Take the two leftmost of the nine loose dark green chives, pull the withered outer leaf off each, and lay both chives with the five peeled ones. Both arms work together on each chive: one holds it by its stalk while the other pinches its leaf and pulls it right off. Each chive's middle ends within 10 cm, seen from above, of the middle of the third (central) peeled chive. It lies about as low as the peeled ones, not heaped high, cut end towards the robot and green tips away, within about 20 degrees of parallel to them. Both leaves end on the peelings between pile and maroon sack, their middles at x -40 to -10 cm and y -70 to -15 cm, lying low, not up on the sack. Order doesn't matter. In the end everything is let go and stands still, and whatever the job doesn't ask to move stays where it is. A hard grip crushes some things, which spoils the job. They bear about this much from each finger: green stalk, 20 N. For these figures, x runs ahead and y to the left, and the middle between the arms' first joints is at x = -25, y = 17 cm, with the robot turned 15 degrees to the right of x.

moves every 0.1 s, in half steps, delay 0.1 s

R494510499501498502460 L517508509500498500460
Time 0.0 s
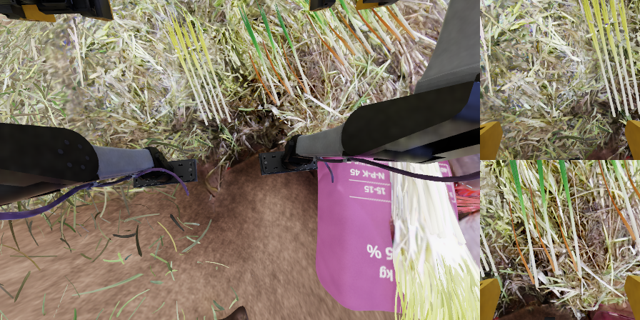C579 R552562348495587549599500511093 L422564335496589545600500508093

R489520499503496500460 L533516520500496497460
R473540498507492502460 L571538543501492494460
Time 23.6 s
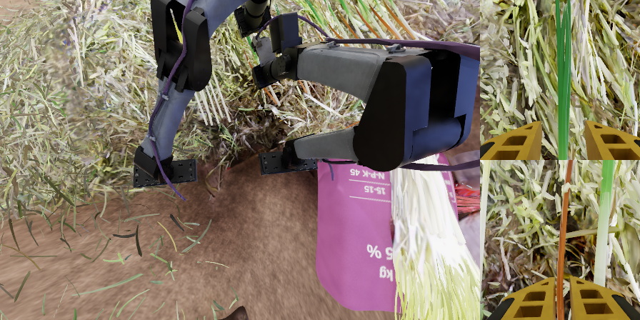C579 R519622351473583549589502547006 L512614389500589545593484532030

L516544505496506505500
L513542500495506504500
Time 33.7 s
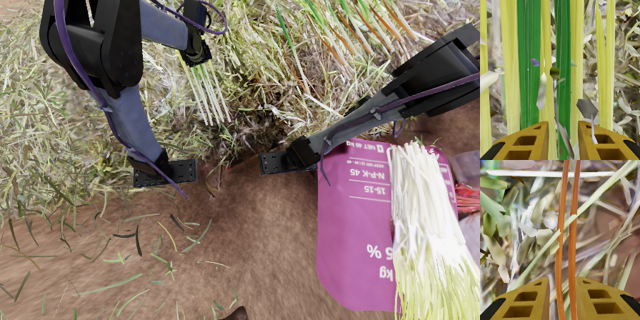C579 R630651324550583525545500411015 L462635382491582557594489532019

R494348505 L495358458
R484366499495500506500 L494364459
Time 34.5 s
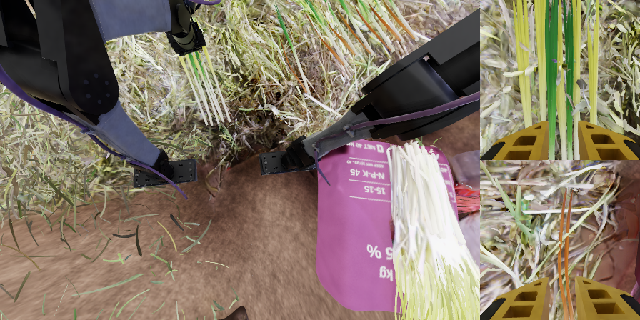C579 R630625324549583525545500411015 L460616375490583555594490532019

R499462508 L506448498508498497500
R500462510 L506448501509498498500
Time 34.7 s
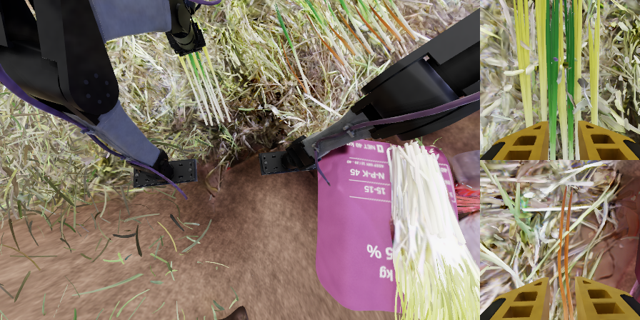C579 R630625324549584524545500411015 L460616374490583554594491532019

R502464506 L506452501509498498500
R501478502 L506466501506498498500
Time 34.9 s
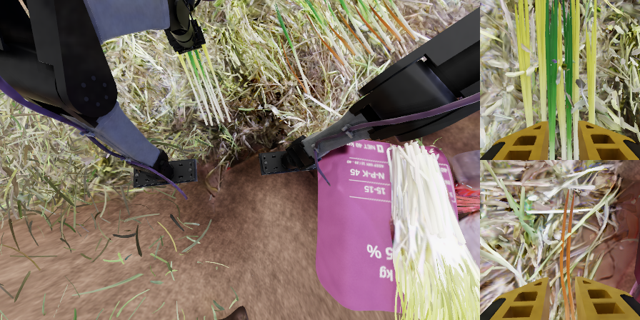C579 R630622325550583525546500411015 L460613374491582556594489531019

R499492496 L500488500
R499504496 L496504498
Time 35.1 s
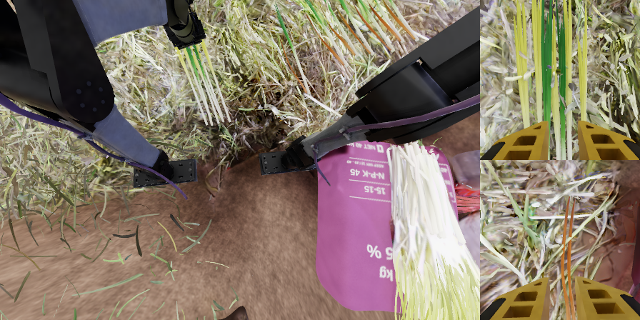C579 R630620325551582526546500411015 L461609375492581558594488531019

R500504497 L495508496
L494506499
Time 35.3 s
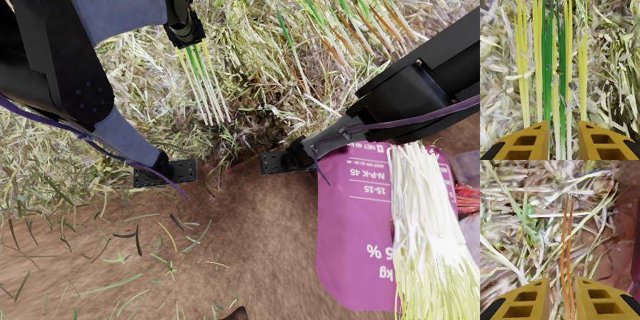C579 R629620325550583525545500411015 L461609375491581558594488531019

L496506501
L496506501
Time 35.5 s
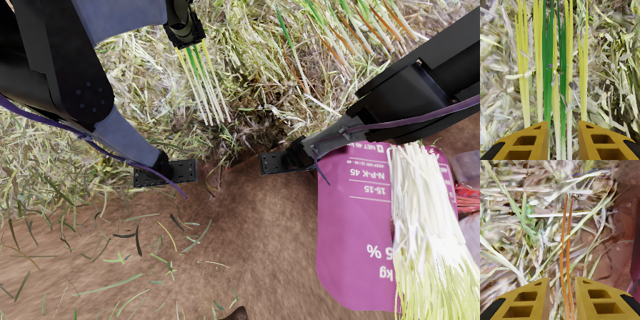C579 R629620325550583525545499411015 L461609374491581557594488532019

L498506501
L498506501
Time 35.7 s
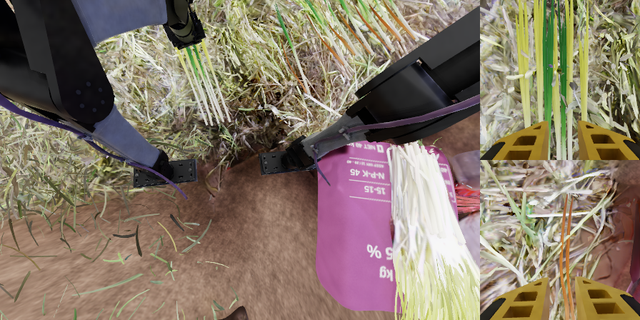C579 R630620325551583525545499411015 L461609374491581558594488532019

L498506501
L498506501
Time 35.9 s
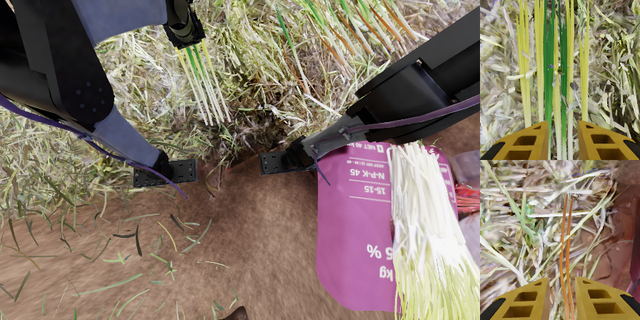C579 R630620325551583525545499411015 L461609374491581558594488532019

L500506500
L500506500
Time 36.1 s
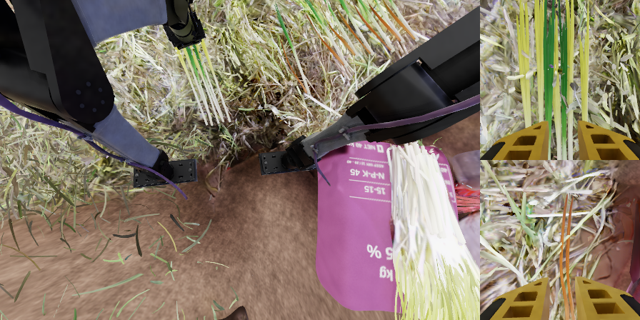C579 R630620325551583525545499411015 L461609374491581558594488532019

L500506500
L500506500
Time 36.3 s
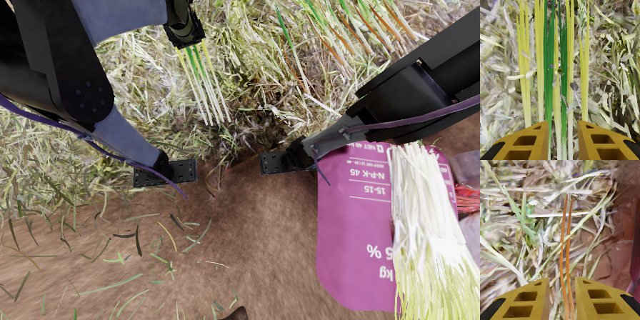C579 R630620325551583525545499411015 L461609374491581558594488532019

L500506500
L500506500
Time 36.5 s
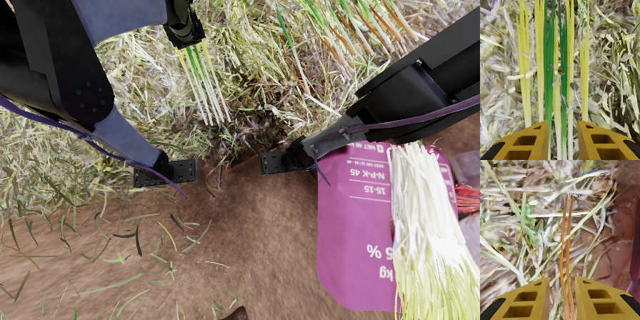C579 R630620325551583525545499411015 L461609374491581558594488532019

L500504500
L500504500
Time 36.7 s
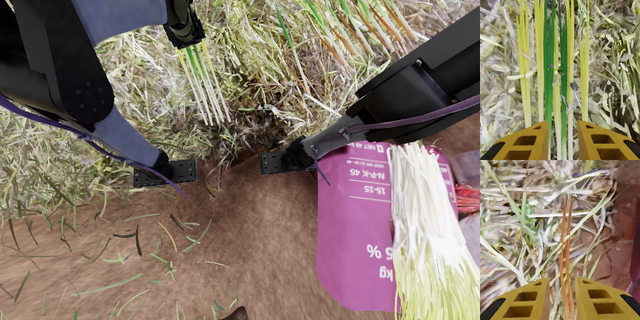C579 R630620325551583525545499411015 L461609374491581558594488532019

L500504500
L500504500
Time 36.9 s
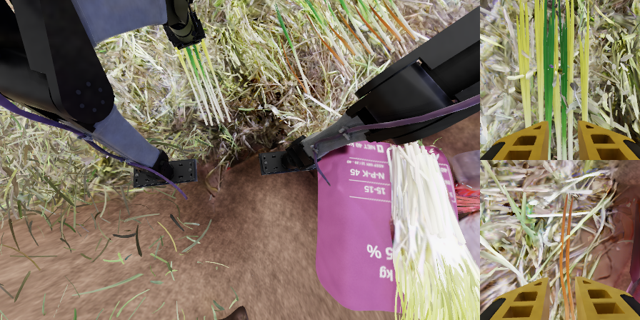C579 R630620325551583525545499411015 L461609374491581558594488532019

L500504500
done
